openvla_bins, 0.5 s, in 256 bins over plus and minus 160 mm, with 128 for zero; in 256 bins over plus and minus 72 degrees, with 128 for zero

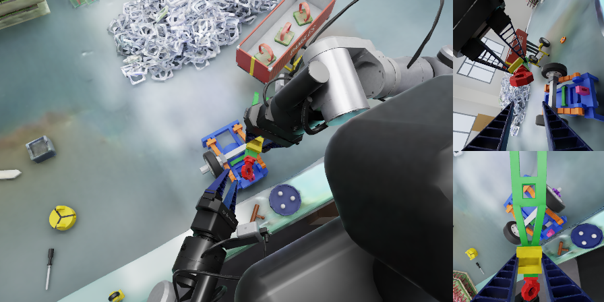R 63 -19 769, -34 24 91, 90 36 24, 33. L 11 60 764, 37 -80 47, 38 60 71, 43. Camera 918, 0 -35 -94

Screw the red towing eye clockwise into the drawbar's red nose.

136 151 113 118 135 96 0 99 137 131 99 142 113 107
